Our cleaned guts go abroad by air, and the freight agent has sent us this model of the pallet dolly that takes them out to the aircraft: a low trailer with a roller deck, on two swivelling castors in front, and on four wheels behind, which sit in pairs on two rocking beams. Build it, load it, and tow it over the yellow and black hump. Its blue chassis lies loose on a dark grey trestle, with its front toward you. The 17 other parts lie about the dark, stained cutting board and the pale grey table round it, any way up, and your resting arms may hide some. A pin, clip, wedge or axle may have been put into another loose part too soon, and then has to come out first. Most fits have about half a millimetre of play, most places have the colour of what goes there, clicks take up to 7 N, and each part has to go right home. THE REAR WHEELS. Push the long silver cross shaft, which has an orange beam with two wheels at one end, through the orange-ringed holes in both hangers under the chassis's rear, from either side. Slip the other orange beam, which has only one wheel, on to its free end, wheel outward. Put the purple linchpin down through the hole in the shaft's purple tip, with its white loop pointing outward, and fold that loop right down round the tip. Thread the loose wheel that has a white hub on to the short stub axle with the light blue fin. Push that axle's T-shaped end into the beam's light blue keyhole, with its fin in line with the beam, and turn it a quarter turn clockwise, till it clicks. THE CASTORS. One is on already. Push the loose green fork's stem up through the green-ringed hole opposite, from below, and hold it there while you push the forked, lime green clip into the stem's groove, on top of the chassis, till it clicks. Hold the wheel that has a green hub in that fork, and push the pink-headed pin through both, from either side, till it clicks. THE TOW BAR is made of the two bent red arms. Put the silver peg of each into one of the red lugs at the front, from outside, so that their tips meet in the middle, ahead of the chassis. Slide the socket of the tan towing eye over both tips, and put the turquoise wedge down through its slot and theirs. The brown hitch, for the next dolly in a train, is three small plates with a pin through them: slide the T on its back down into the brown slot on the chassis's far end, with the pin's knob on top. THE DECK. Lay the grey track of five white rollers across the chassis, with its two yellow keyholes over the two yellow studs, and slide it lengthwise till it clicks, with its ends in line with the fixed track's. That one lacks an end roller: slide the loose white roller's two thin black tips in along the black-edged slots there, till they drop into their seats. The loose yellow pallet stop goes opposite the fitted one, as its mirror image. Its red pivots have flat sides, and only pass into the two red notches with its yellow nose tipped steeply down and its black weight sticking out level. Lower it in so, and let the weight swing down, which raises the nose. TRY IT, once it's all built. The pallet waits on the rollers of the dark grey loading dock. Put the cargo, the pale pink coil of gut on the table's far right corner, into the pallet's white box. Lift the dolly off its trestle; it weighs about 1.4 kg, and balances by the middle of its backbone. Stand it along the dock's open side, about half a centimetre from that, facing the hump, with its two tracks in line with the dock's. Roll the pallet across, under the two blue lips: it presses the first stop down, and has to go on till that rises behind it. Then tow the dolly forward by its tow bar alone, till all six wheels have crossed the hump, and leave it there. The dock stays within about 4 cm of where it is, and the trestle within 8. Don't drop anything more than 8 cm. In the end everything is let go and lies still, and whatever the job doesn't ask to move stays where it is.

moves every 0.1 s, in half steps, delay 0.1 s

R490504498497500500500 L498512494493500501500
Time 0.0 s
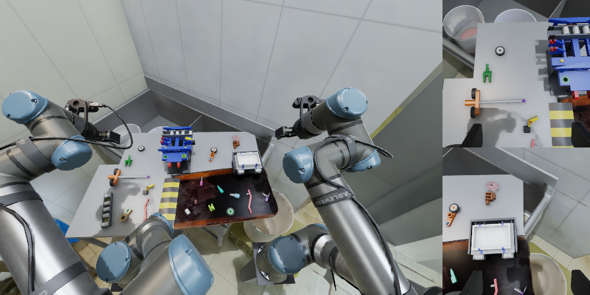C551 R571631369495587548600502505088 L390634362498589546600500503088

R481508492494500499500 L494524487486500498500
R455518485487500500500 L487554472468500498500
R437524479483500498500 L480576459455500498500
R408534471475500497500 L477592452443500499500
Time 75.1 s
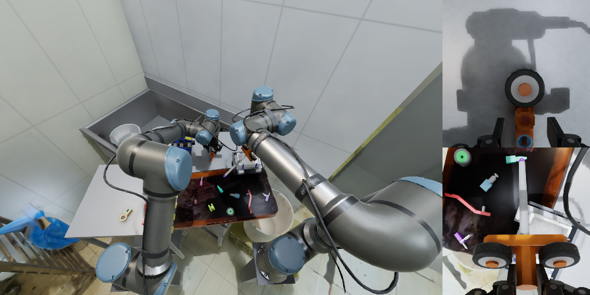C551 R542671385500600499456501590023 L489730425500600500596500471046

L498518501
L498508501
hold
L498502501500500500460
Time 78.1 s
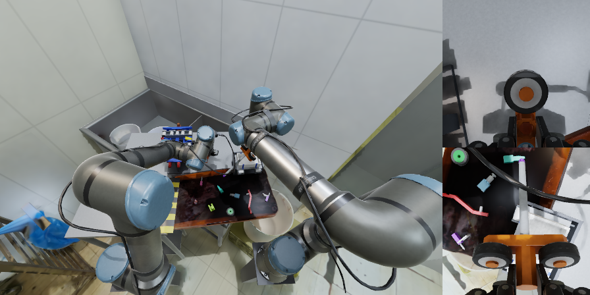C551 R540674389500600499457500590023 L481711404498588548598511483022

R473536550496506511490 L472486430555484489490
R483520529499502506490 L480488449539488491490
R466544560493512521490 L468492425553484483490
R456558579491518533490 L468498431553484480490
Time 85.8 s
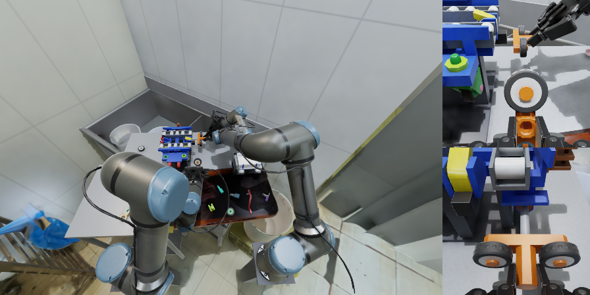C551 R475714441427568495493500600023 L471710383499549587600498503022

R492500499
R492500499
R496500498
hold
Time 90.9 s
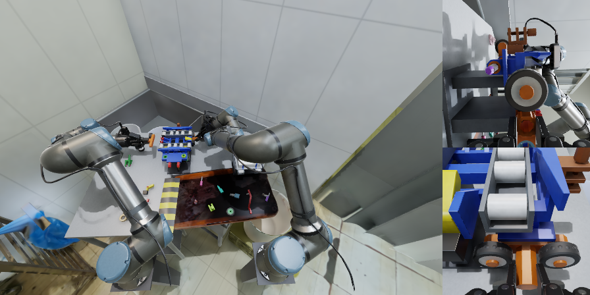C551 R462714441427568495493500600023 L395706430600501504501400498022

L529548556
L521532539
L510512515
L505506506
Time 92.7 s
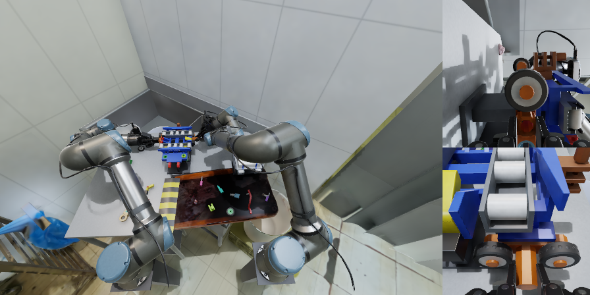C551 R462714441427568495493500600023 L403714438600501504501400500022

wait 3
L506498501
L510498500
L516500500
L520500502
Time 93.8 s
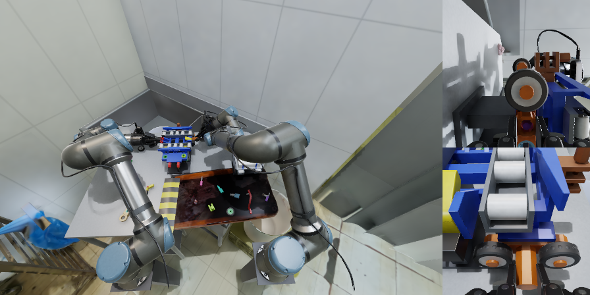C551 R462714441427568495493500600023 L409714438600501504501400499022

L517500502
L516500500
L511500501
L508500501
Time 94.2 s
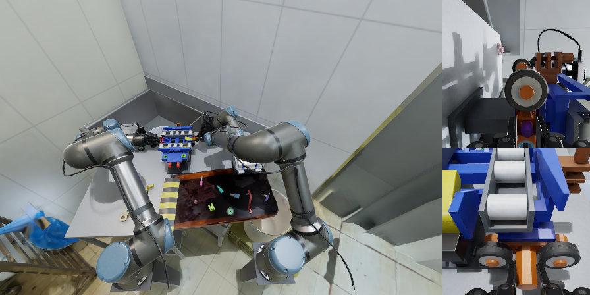C551 R462714441427568495493500600023 L412714438600501504501400499022

L504500502
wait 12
L506500501
L506500501
L506500501
L506500501
L506500501
L506500501
L506500501
L506500501
L506500501
L506500501
L506500501
L506500501
L506500501
L506500501
L506500501
L503500500
L501500502
L501500502500500500520
L500500500500500500520
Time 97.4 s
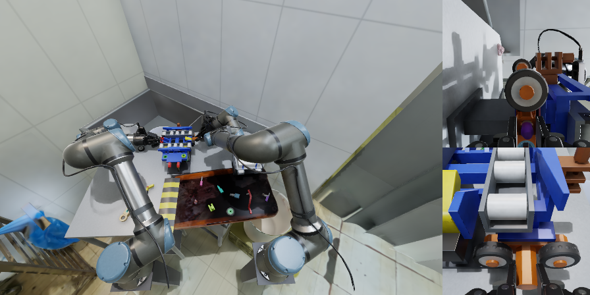C551 R463714441427568495493500600023 L412713439600501504501400499022

L500502500499500498520
L500500500499500498512
L489500499
L479502499
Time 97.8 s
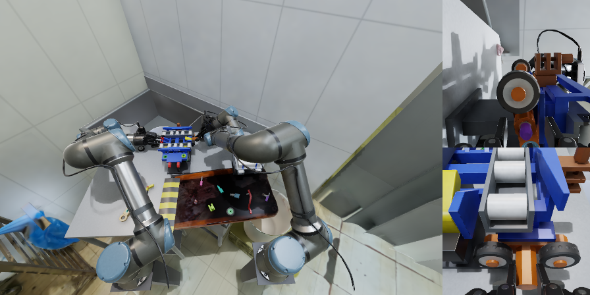C551 R462714441427568495493500600023 L412713439600500505500400500042

L458502498
L445502498
L448502496
L461502496
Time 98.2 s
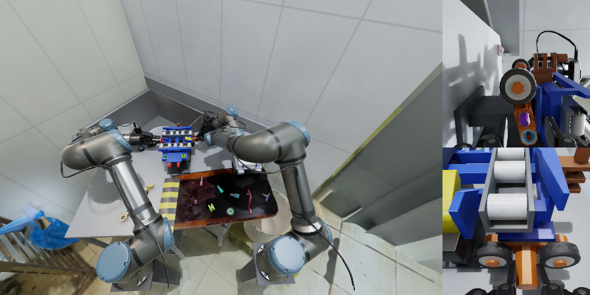C551 R462714441427568495493500600023 L405713439600500505500400500042

R500500500500498500514 L480502498
R500500500500498500514 L490502500
R502500499500498500514
R503500500499500498507
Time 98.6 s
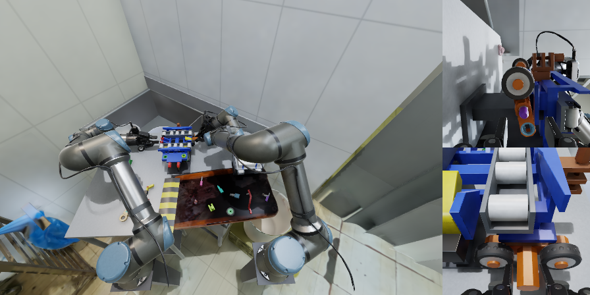C551 R462714440427568495492500600033 L401713438600500505500400500042

R508494501
R514488502
R527474504
R534466504
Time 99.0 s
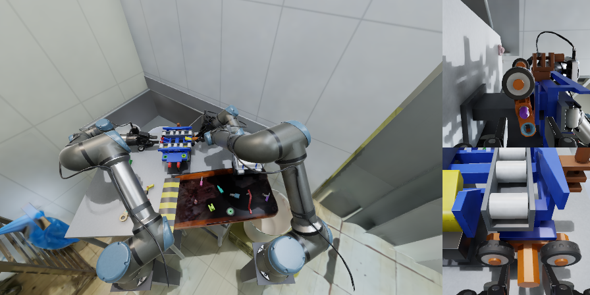C551 R464714440427568494492501600037 L401713438600500505500400500042

R532470502
R524476501
R514488502
R506492501
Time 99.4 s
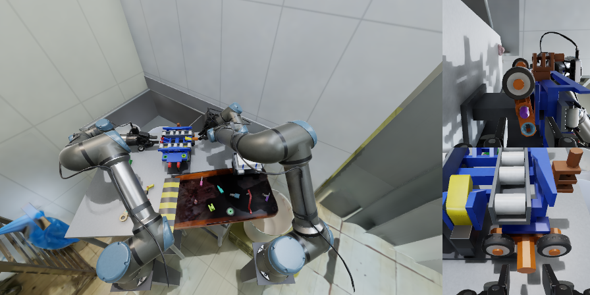C551 R468709441427568494492500600037 L401714438600500505500400500042

R503496500
R503496500
R503496500
R501496502
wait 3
R503486497
R506474495503500500500
R532454477506496495500
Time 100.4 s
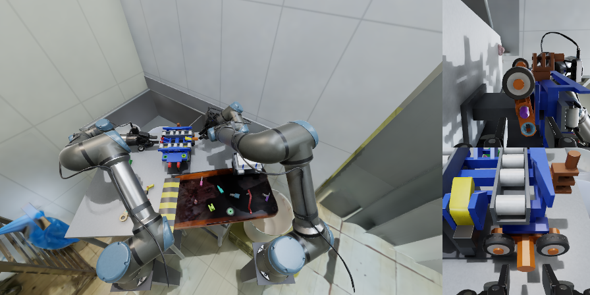C551 R469707441427568494492500600037 L401714438600500505500400500042

R554448459511492488500
R588448434515486483500
R602458423518482481500
R616470412519478479493
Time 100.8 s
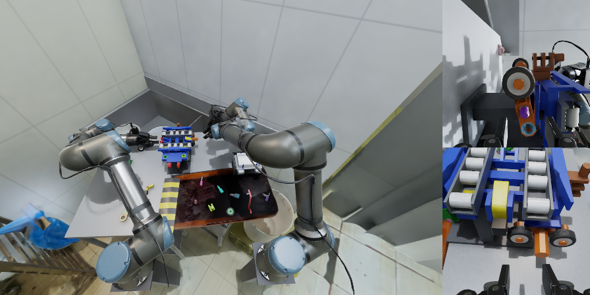C551 R483697430434575495484493598036 L401714438600500505500400500042

R616478412518476478493
R619488409517474479494
R621492411514472479500
R619498409512470480500
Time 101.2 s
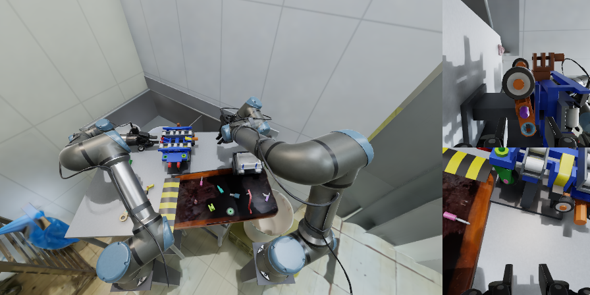C551 R505694414445583494467485593030 L401714438600500505500400500042

R619500409509470480500
R619506409508468481500
R619510409505468481500
R618518410503466482500
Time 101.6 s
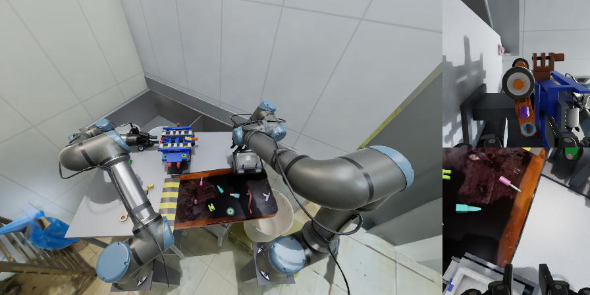C551 R524694399456589490450485585030 L401714438600500505500400500042

R618520410502466483500
R618526410499464486500
R618530410497464487500
R616540412496462488500
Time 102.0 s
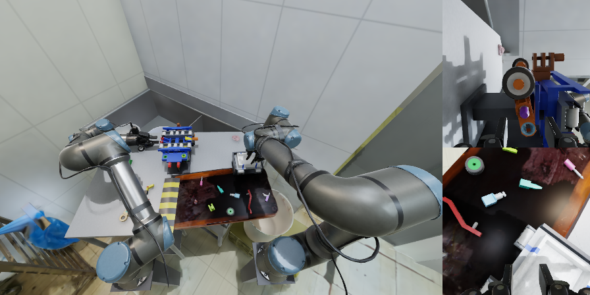C551 R545697383468593482431490572030 L401714438600500505500400500042

R614548411497462490500
R607562416494464492500
R603574420492466493500
R579586439492474493500
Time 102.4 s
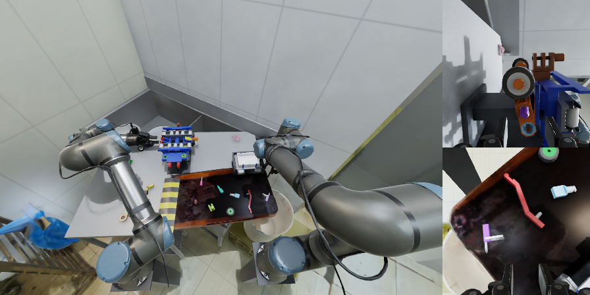C551 R568708366480594472414497551030 L401714438600500505500400500042

R561592454493480495500
R530574476496490498500
R516554487
R503526497
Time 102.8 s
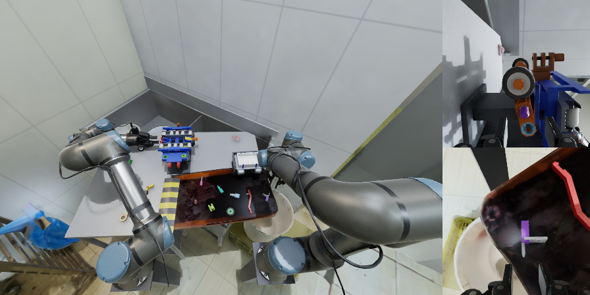C551 R576721360485594468410500543030 L401714438600500505500400500042

R502512499
R500502497
hold
R498514494
R495526491
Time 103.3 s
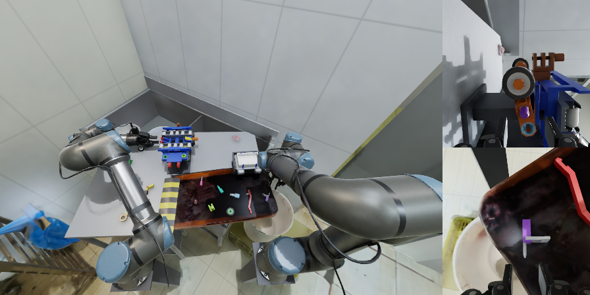C551 R576723360485593468410500543030 L401714438600500505500400500042

R491544482501498502500
R487554477
R488554479
R490546485
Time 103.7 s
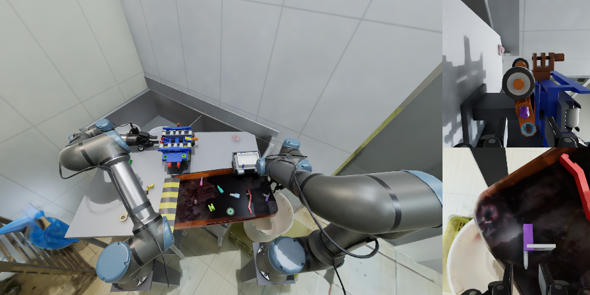C551 R574730357484594469410499543030 L401714438600500505500400500042

R494530489
R497520493
R499508496
R499504498
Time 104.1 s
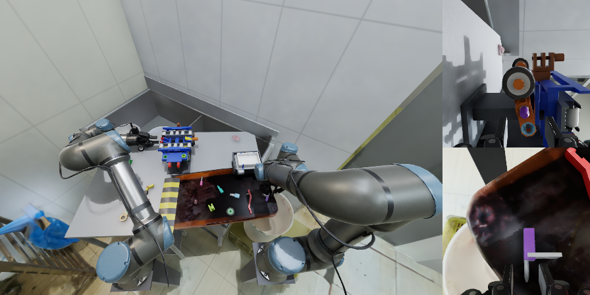C551 R573736355484594468410499543030 L401714438600500505500400500042

R499502498498500501471
R499502498498500501471
R499502498498500501472
R500500500500500500488
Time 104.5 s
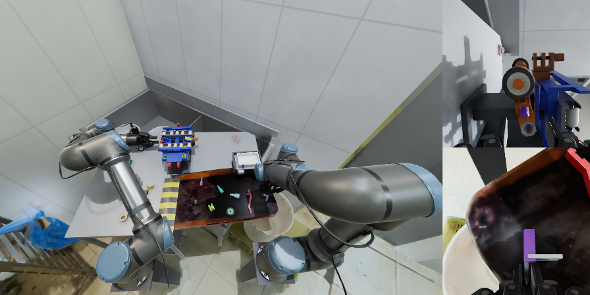C551 R573736355484593468410499543005 L401714438600500505500400500042

hold
hold
R500490500
R500480500
R500458500
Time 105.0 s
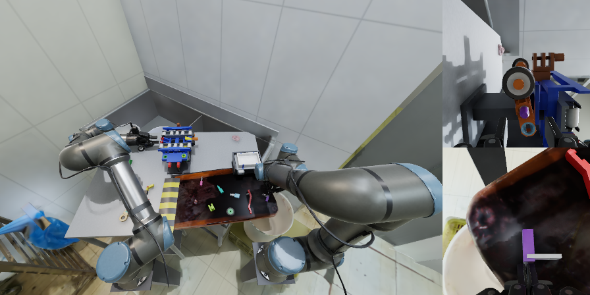C551 R573734355484593468410499543005 L401714438600500505500400500042

R501442502
R500446503
R500460503
R500482500
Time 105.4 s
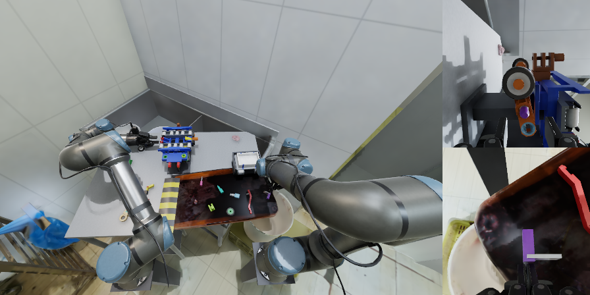C551 R573726355484593468410499543005 L401714438600500505500400500042

R500490500
hold
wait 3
R494490505 L495488497
R488480510 L488478494
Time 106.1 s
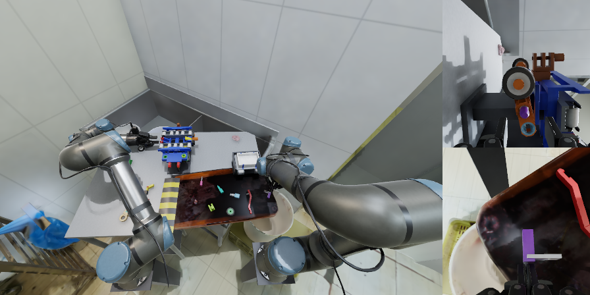C551 R573724355484593468410499543005 L401713438600500505500400500042

R466454525504506499496 L485440484503504503500
R449436536509510498496 L487412477507508505500
R424416549514518499496 L512380467512516508500
R411408556517522499496 L535372464518520509500
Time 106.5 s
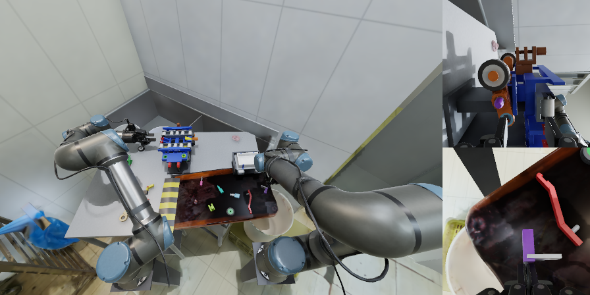C551 R565714360483595473412498548005 L399700434600502500502400497042

R401406559518526501496 L566370460522524511488
R400408560520528502496 L577378459522524511488
R395410558521528507496 L594390458520524509489
R394410560520530509496 L599394457520524509500
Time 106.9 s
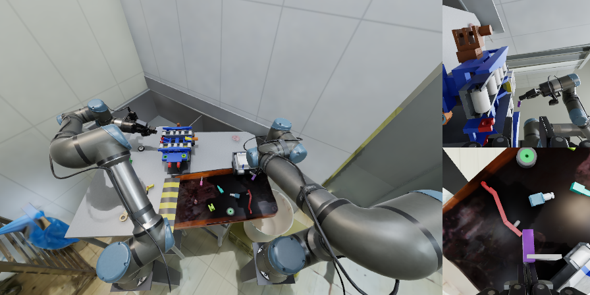C551 R547697371479597488422490562005 L412678427599510486507402483030

R394414560520530512496 L609404456520526509500
R392416561517530515496 L611410457520526509500
R390416560515530519496 L620422455521524507500
R388418562513528520496 L623428452521522507500
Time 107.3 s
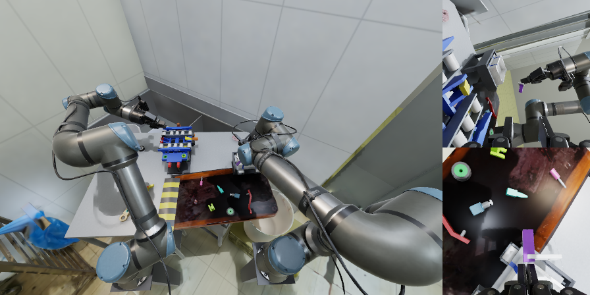C551 R527681382469595504436476573005 L432662420594518472509405470030

R387422560512528524496 L629444450519520505500
R387424560510526525496 L632454450517518505500
R384428560507526528496 L622478454512514503500
R382432561504524527496 L609492456510510502500
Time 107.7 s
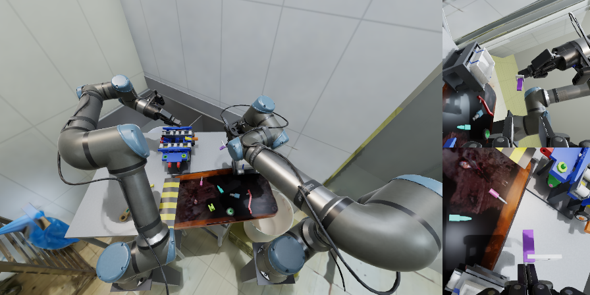C551 R509669392458590516453464580004 L453654412591523464507409460030

R391446556502518524496 L575504468504504502500
R400458552501514520496 L551504477
R429478536499508511496 L522502490
R450490524499504506496 L511500494
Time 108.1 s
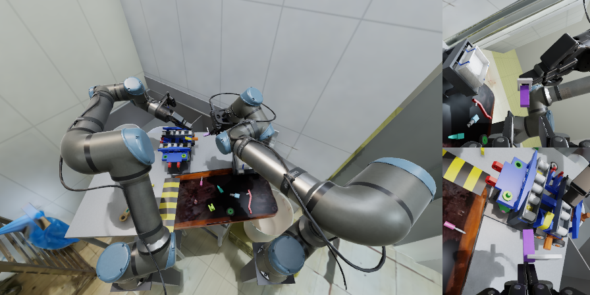C551 R490659402448583522468457584004 L466655407589525462507410457030

R480498511
R491500505
hold
hold
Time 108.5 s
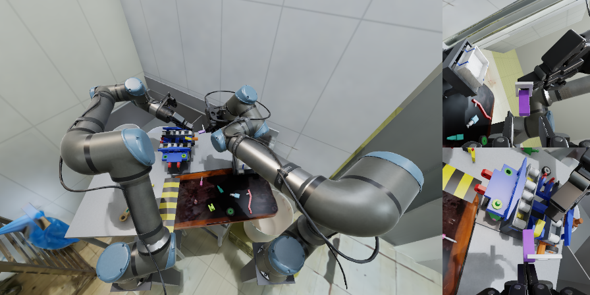C551 R486658404447582523469457585004 L467655406589525462507410457030

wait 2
L510502497
L518506493
L533510487
L539512484
L539510484
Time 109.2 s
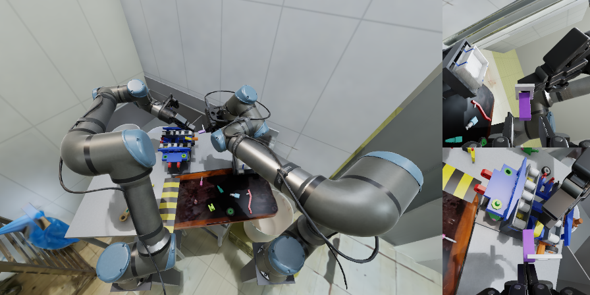C551 R486658404447582523469457585004 L470656405589525462507410457030

L533508487
L521506491
L513504494
L504502499
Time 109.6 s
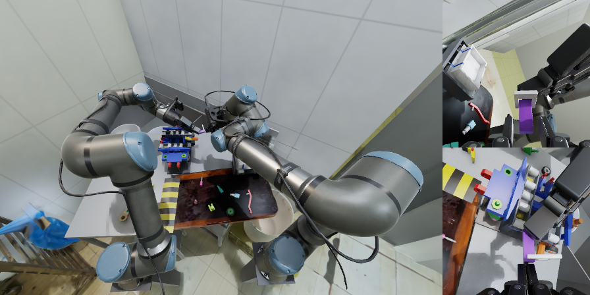C551 R486658404447582523469457585004 L476658402589525462507410457030

hold
L502500499500502500470
L502500499500502500470
L500500500500502500471
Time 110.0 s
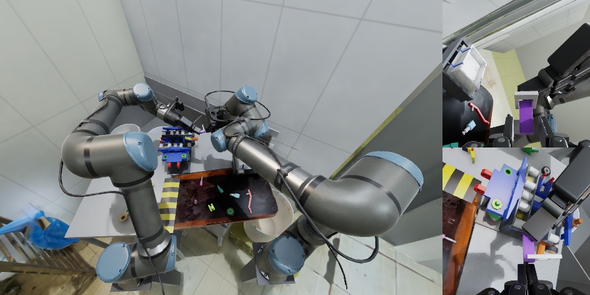C551 R486658404447582523469457585005 L476657402589525462507410457014

L500502500500500500486
L500502500500500500486
L500502500500500500486
hold
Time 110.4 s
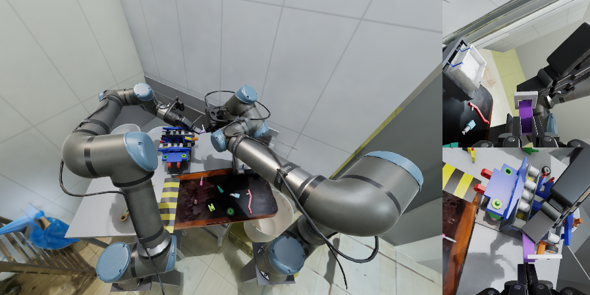C551 R486659404447582523469457585005 L476658402589525462507410457014

hold
R500498500500500500520
R500498500500500500520
R500498500500500500520
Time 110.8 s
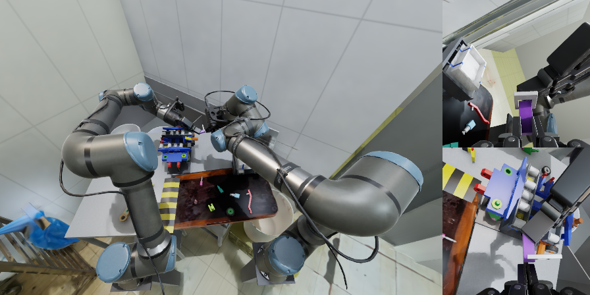C551 R486658404447582523469457585016 L476658402589525462507410457014

R502500499500500500508
R506492495
R511484494
R522468490
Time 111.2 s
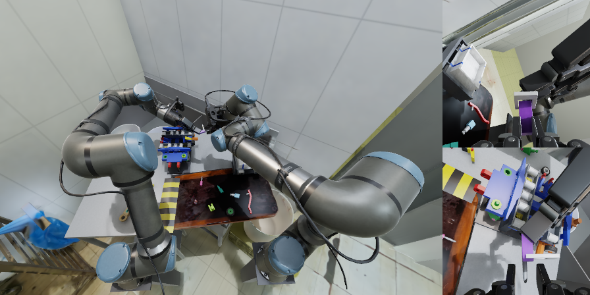C551 R487657404447582523469457585024 L476658402589525462507410457014

R530456489
R527458489
R519468492
R509484495
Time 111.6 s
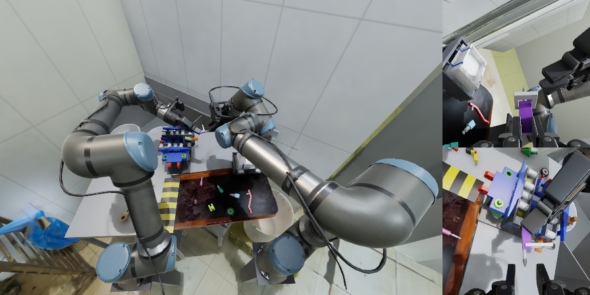C551 R491650402447582523469457585024 L476658402589525462507410457014

R504492499
hold
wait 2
R498502510497500503500 L494492502495498504490
R495502522494500502500 L487484506489494509490
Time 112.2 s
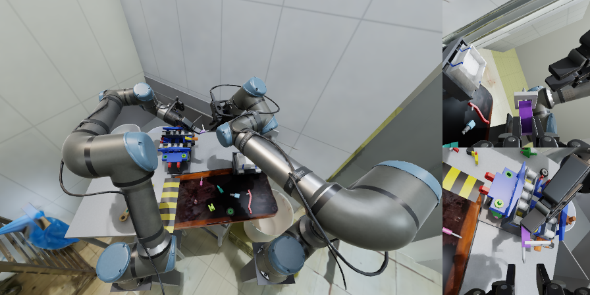C551 R492649402447582523469457585024 L476657402589525462507410457014

R485514548481502505500 L454492519469482522490
R477528567471504505500 L427504530454474535490
R466550589456508509500 L390520545438462544490
R459562599450510512500 L374528550435458547490
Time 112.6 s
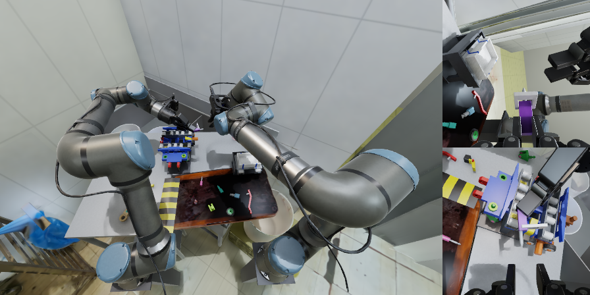C551 R489652411445582513472467590024 L467657406589531466525406479014

R454572606444512514500 L360534556434450545490
R453574604444514514500 L360536556435450544490
R452578600443516512500 L360536556437446540490
R451580598444516514500 L360538556438446537490
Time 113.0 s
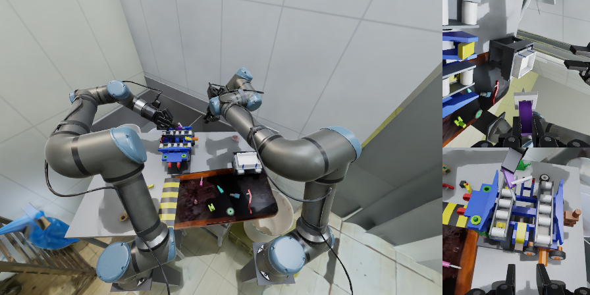C551 R480664430438578490481498598024 L442663416586545477550419530014

R450584597446518513500 L361538557438440534490
R450586597447518514500 L363542559435438534490
R446588592450518512500 L367550561434428533490
R446590589453518512500 L371558563431422532490
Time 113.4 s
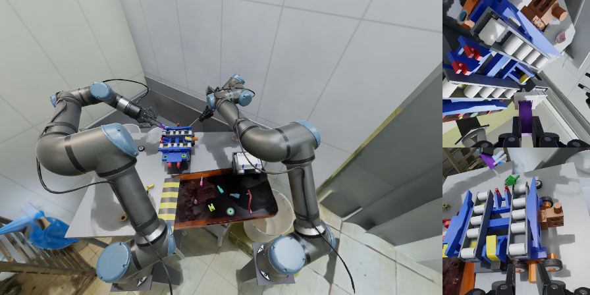C551 R471679448429565472490530595024 L417671427581557489544452576014

R450582571463514509500 L409574555437422527490
R455576559471512508500 L444586548444428522490
R468554533485506504500 L502592532463448514490
R476542522491504502500 L534588524476464509490
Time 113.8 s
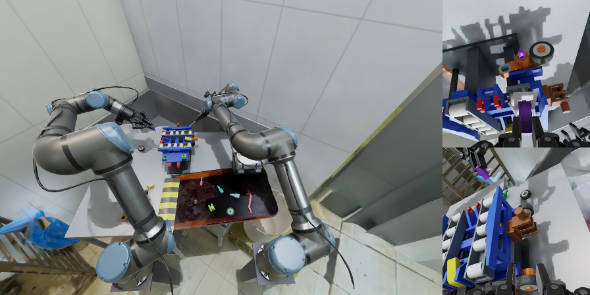C551 R461694462422553466496551586024 L401687437572570502502495600014

R489520506 L549568510490484503490
R493512503 L538540506496492501490
R499504498 L518514501
R499504498 L510504500
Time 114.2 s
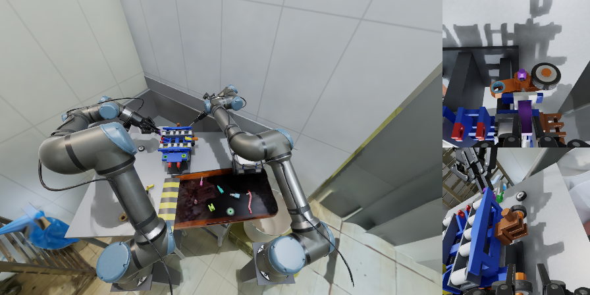C551 R460696463422552466497551586024 L408697439570571504495499600014

R499504498
R499504498
R499504498
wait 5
L501508502
L504518502
L506520501
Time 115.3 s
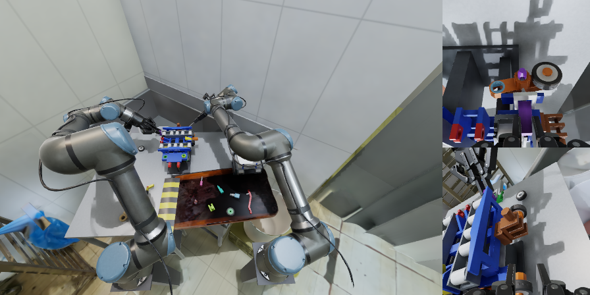C551 R460696462422552465497552586024 L409697439570571504495499600014

L506520501
L503514500
L500514500
L500514500
